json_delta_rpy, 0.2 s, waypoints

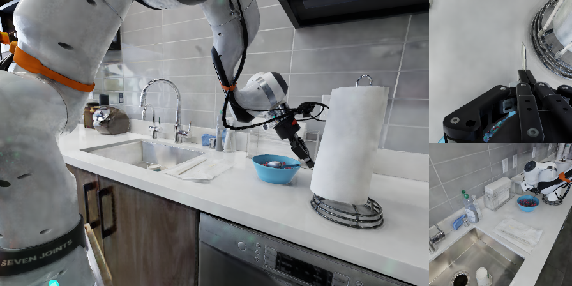R 694 -116 255, 25 -56 -79, -91 -41 0, 3. Camera 19 -429 460, 62 75 -21, 78 -63 3

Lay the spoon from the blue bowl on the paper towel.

{"arm": {"position": {"x": 3.0, "y": 0.2, "z": -4.0}, "rotation": {"roll": 0.2, "pitch": 0.0, "yaw": -0.3}, "grip": 0.00}}
